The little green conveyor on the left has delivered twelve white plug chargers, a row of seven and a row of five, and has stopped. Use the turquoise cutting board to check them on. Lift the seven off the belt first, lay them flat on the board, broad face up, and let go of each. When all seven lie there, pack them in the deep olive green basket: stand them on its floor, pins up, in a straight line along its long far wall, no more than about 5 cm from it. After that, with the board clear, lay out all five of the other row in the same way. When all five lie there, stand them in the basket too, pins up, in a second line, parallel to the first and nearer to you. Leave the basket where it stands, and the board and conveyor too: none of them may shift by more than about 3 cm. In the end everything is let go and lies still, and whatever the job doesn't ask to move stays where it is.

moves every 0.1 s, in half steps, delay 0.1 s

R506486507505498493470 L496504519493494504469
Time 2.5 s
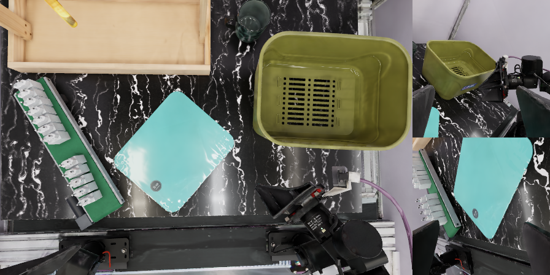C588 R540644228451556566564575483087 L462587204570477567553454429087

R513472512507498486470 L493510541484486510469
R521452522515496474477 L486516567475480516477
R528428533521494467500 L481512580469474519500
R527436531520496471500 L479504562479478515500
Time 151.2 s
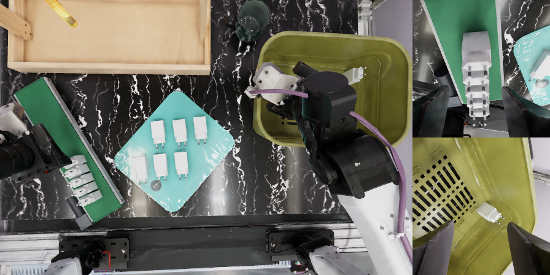C588 R555636283506570571536432564056 L415653235504600509592493539056

R431448485541518528500
R423452476543520529500
R433452482539516526500
R430454481539516530500
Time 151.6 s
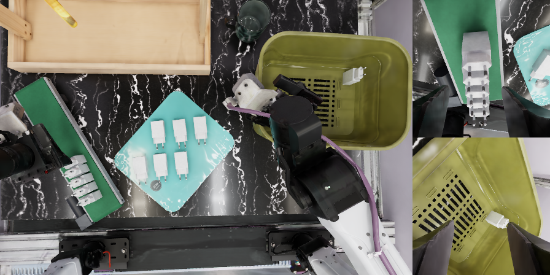C588 R543635279505563578542428555056 L415653235504600509592493539056

R435460482540518534500
R428470473541520536500
R436464477538516533500
R436468477539516536500
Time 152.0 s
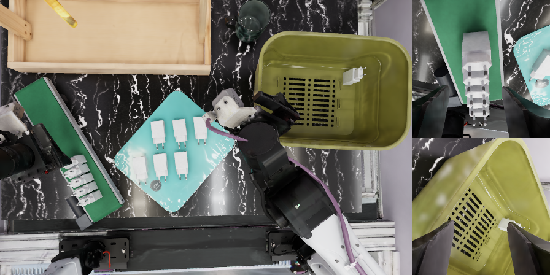C588 R533637274503555584550427546056 L415653235504600509592493539056

R440474478538518541500
R434484470539518545500
R442478478533516540500
R440480476534516542500
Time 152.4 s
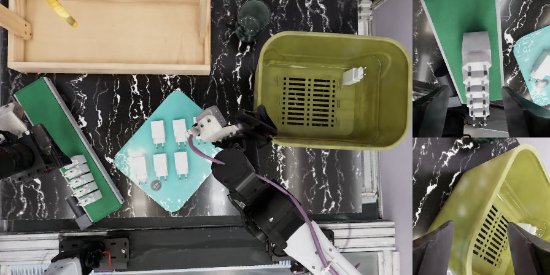C588 R525641268501547588558428537056 L415653235504600509592493539056

R442486478532518544500
R436506469533518546500
R445508473527514539500
R443514474526514541500
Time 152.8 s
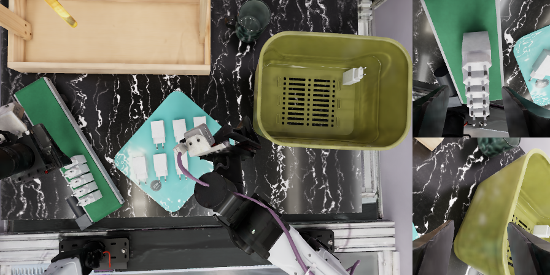C588 R517644262499538593569433528056 L415653235504600509592493539056

R445516475524516544500
R439522466525516548500
R449518472522512542500
R450520468520512545500
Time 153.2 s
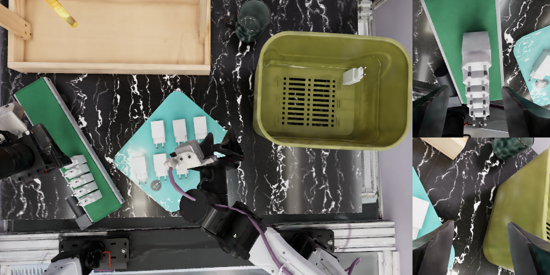C588 R509651257497531595577440522056 L415653235504600509592493539056

R450518470521512547500
R442526462521512551500
R451522466518510543500
R453524463516510546500
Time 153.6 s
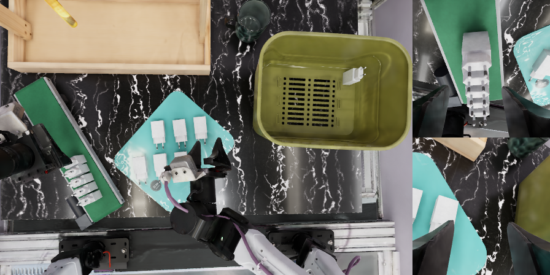C588 R503658251495525597585450517056 L415653235504600509592493539056

R455520465515510550500
R449530456516510552500
R458526460512508544500
R461522462512506544500
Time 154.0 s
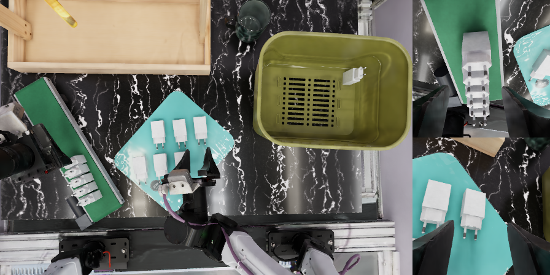C588 R497665245493521598591462515056 L415653235504600509592493539056

R466514468510508547500
R466514467510508547500
R466516467507506541500
R474508475506504536500
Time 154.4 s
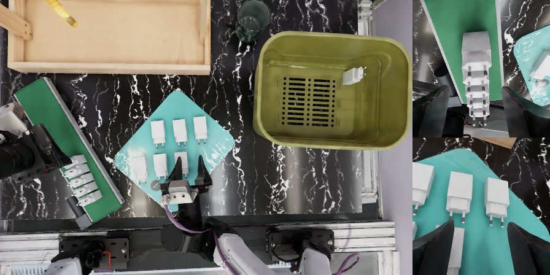C588 R493670240491517598596475513056 L415653235504600509592493539056

R482502482505506532500
R484500485505506530500
R486502483504504526500
R484504481503504524500
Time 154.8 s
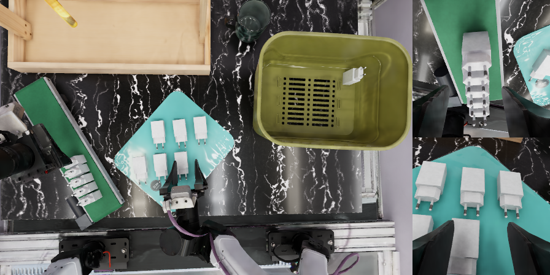C588 R491672238491515598598484512056 L415653235504600509592493539056

R486504483503502522500
R486504485505504521500
R486504485504504520500
R489500488504504518500
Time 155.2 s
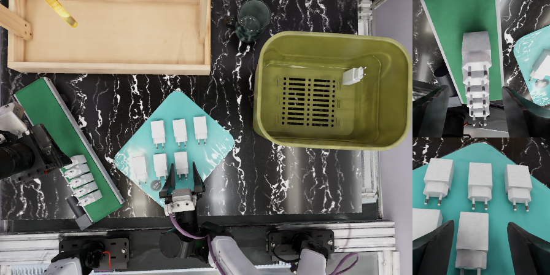C588 R489674236490514598599489512056 L415653235504600509592493539056

R492496490503502516500
R492490493503502514500
R495490495503502512500
R497492495502502510500
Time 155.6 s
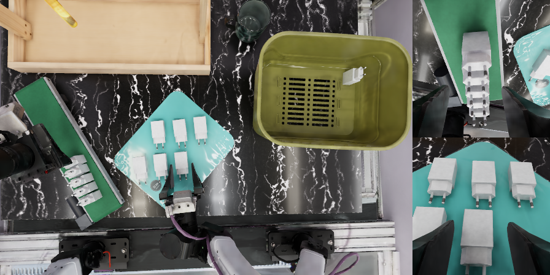C588 R489674235489514599599492512056 L415653235504600509592493539056

R497494495502502508500
R497496495502502508500
R499498496
hold
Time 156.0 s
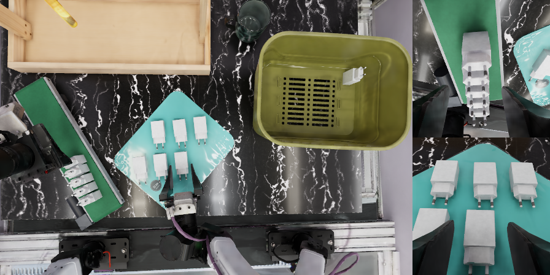C588 R488673235490512599599496511056 L415653235504600509592493539056

hold
hold
hold
hold
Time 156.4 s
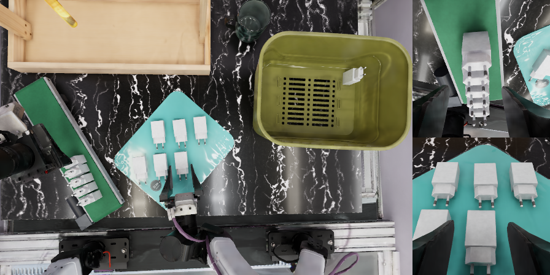C588 R488673235490512599599497510056 L415653235504600509592493539056

R500520500500502498500
R498534500
R498542500502504500500
R494534501
R488516501504504507500
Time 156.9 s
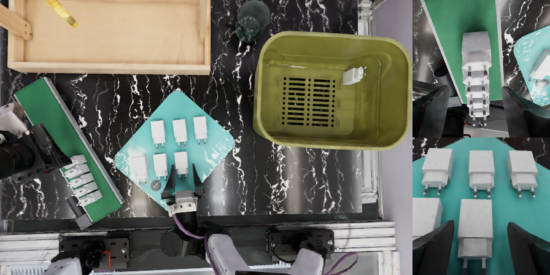C588 R490681234492513599599493509056 L415653235504600509592493539056

R486504501504502507500
R484500501504502507500
R484500501504500507500
R484502503503500505500
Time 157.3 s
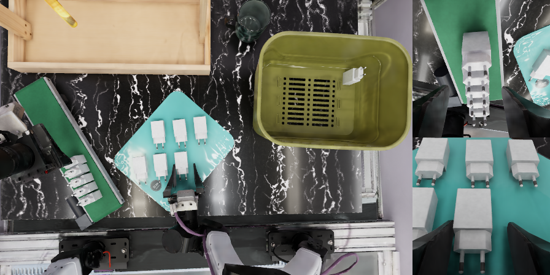C588 R490684234493512599600494508056 L415653235504600509592493539056

R484504503
R484504501
R486504501
R488504501
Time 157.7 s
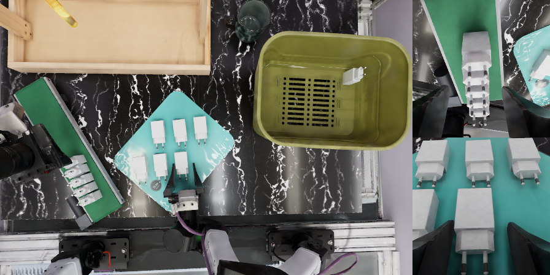C588 R490684235494510599600498506056 L415653235504600509592493539056

R488504501
R488504501
R488504501
R488504501
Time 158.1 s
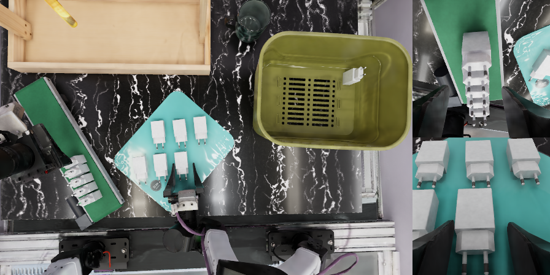C588 R490684235494510599600497506056 L415653235504600509592493539056

R490504500
R494504499
R496502499
hold
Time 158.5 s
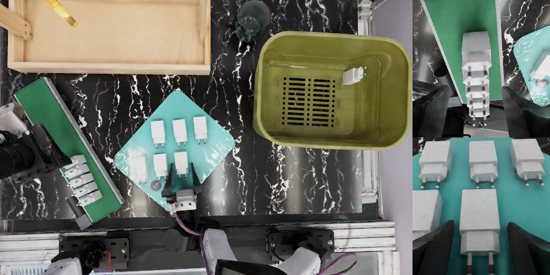C588 R488684235493510599600497507056 L415653235504600509592493539056

hold
hold
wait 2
R502502500500500498471
R502502500500500498471
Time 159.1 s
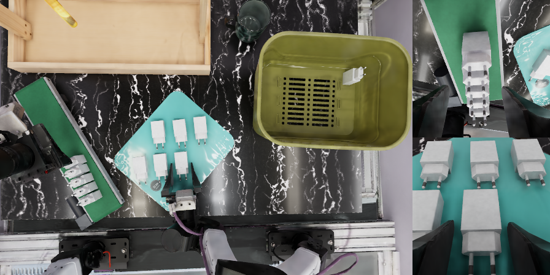C588 R488684235493510599600497508049 L415653235504600509592493539056

R504502499500500498479
R508502498500502498492
R508502500500502498492
R508502500500502498492
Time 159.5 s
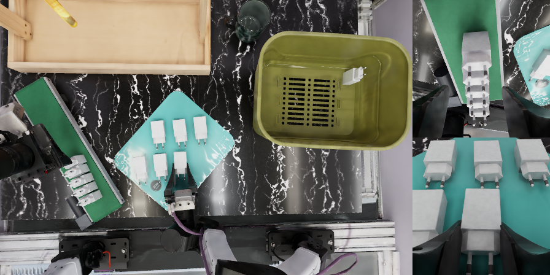C588 R487684235492510599600497508036 L415653235504600509592493539056

R508472498
R508440498499502496490
R515404501497498486490
R516372507499496484490
R523352520498494480490
